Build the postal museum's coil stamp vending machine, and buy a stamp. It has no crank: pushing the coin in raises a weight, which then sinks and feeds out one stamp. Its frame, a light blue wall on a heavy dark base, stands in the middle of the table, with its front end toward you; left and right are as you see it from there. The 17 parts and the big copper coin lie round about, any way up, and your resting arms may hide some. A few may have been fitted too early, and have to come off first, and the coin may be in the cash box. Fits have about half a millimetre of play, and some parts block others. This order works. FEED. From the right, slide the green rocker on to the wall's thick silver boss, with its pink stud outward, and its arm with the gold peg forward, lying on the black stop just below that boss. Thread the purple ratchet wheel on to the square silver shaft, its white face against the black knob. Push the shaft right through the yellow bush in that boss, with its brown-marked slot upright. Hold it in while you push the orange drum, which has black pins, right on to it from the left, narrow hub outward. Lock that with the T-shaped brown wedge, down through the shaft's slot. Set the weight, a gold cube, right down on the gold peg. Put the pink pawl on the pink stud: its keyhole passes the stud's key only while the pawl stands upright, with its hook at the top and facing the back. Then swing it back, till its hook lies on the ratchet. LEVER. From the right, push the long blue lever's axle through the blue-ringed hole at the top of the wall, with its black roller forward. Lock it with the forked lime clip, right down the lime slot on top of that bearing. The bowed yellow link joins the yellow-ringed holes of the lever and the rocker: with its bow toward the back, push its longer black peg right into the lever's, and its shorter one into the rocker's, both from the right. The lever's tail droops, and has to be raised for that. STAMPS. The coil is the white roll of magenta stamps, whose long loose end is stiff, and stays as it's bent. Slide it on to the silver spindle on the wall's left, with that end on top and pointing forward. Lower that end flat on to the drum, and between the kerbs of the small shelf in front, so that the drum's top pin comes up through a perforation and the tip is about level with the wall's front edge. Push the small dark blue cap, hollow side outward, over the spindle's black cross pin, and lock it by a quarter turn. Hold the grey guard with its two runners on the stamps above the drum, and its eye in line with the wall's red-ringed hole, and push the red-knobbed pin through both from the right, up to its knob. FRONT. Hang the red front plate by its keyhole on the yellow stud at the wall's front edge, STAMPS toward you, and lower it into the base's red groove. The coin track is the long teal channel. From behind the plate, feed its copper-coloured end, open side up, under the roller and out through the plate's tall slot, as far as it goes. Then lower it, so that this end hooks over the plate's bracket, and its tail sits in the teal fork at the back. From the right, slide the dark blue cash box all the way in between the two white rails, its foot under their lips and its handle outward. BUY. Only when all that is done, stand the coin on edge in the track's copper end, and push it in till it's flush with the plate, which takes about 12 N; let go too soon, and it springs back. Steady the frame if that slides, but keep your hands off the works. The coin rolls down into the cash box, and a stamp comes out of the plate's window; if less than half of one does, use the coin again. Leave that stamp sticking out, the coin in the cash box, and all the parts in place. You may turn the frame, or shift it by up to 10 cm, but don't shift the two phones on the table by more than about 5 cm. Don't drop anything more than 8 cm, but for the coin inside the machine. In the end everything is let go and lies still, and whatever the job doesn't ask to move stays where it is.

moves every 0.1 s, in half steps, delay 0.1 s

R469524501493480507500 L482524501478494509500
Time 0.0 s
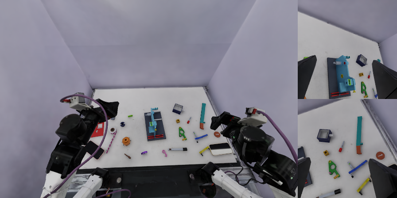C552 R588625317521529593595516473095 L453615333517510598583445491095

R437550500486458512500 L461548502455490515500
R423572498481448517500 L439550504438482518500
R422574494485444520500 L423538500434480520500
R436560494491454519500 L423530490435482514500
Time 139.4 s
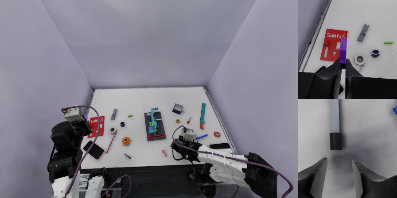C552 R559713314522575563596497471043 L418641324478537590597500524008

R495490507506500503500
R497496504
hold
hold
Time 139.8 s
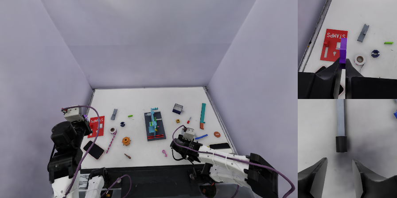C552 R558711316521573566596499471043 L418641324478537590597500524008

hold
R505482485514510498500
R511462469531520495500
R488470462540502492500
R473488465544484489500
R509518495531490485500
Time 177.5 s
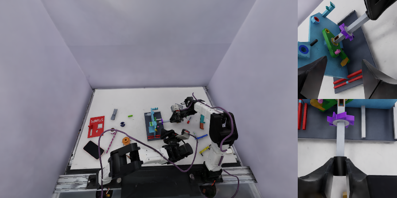C552 R539701355415551489486497599020 L530692332498523597574565486060

R503506496
R503506496
R503504496
R503504496
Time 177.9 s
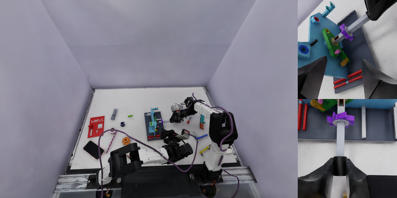C552 R539702355414550489486498599020 L530692332498523597574565486060

R503504496
R503504496
R503504496
R502502498
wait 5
R508504501
R514506502498502498490
R512506502
R512504502
R506504501
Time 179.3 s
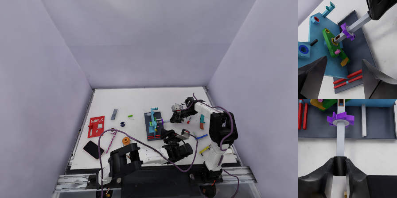C552 R540702355414549489488499599020 L530692332498523597574565486060

R504504501
R504504501
R504504501
R504502501
R504502501
R504502503
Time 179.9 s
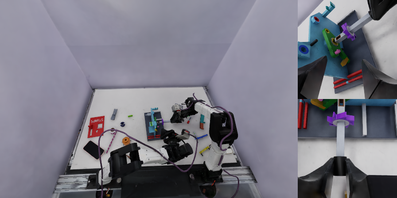C552 R540702355414549489487500599020 L530692332498523597574565486060

R504502503
hold
hold
hold
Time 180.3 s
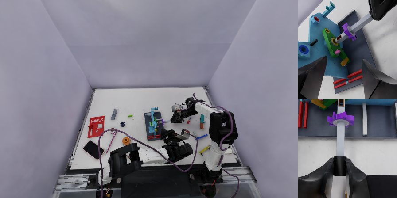C552 R541703355414549489487500599020 L530692332498523597574565486060

hold
R496500501
R492500499500498498490
R490500498
R488500498
R488498500
R488500500
R486500500
R484500499
R486500498
R486500498
R488500498
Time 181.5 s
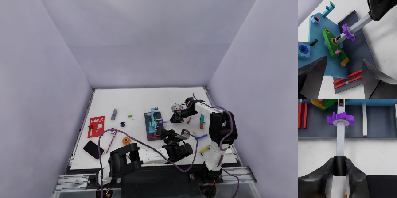C552 R540703355414549489487500599020 L530692332498523597574565486060

R488500498
R490500496
R492498497
R494498497
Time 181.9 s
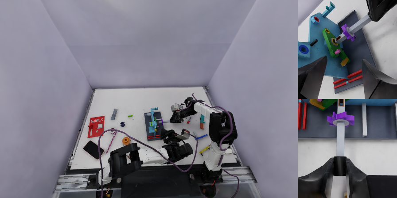C552 R540703355414550489488501599020 L530692332498523597574565486060

R495496495
R495496495
R495496495
R495496495
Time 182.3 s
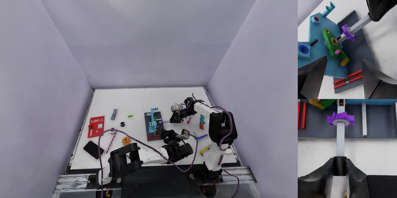C552 R539703355415551489488501599020 L530692332498523597574565486060

R495494495
R495494495
R495494495
R495494495
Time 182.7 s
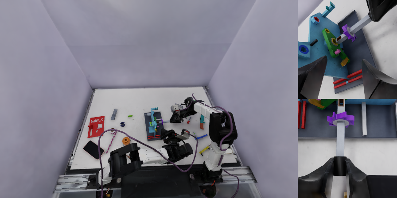C552 R539703355415551490488500599020 L530692332498523597574565486060

R494496497
R494496497
R494496497
R502498500
R508500503500502500490
R512498504
R514496504
R515492505500500502490
R520488503
R514488502499498504490
R507488507
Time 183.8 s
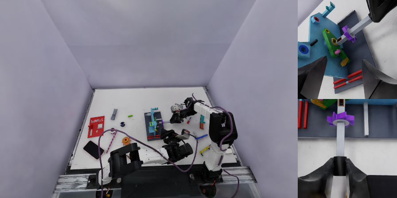C552 R540703354415551488487501599020 L530692332498523597574565486060

R504488513
R504490515506502503490
R503490517506502503490
R504490515506502503490
R504490515506502503490
R504490515
R504490515
R504490513
R504490513
R504490513
R504490513
R504490513
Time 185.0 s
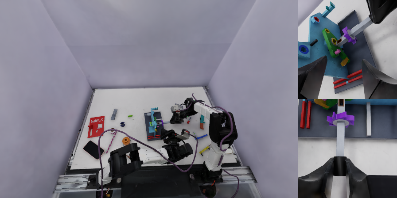C552 R540703354415551487486501599020 L530692332498523597574565486060

R503492509
R501496504
R502500500
hold
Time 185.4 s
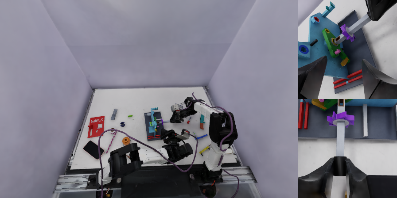C552 R540702355415551488486500599020 L530692332498523597574565486060

R498500500
R496500501
R494500501
R492500501499500504490
R493500503
R495500503
R495500503
R494500501
R494500501
R494500501
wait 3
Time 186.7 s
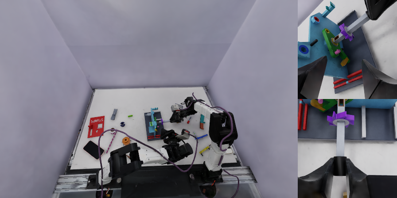C552 R539701355414550489486499599020 L530692332498523597574565486060

R502500500
R504498501
R504498503
R499498504
R499500504
R499504504
R500506502
R500508500
R500508498
R501508496
R501506494
R501504492
R501502494
R501498494
R501498496
R500498498
R500498500
R500500502
R500502502
R500504502
R500504500
R500506500
R500506498
R501506496
R501504496
R501502494
R501502496
R501500496
hold
R500500498
hold
R500502500
hold
R500504500
hold
R500504498
R496504497
R493502495
R491502494
R490502496
R492502497
R492502497
R492502497
R492502497
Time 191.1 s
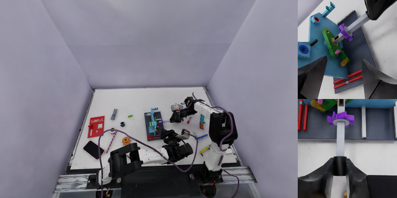C552 R539701355414550489487500599020 L530692332498523597574565486060

R492502497
R492502499
R494502499
R494502499
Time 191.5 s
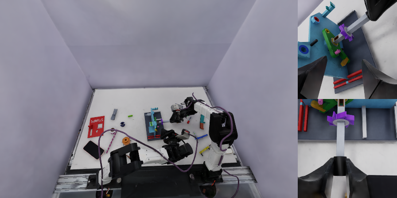C552 R539702355414550489488501599020 L530692332498523597574565486060

R496500499
hold
hold
R508500499
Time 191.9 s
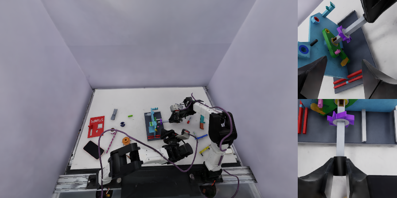C552 R537702355414549488486499599020 L530692332498523597574565486060

R508500499
R508500499
R508500499
R508500499
R507500497
R505500497
R505500497
R504500499
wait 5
R498500500
R492500499
R488500498
R482500497
R478502498
R476502496
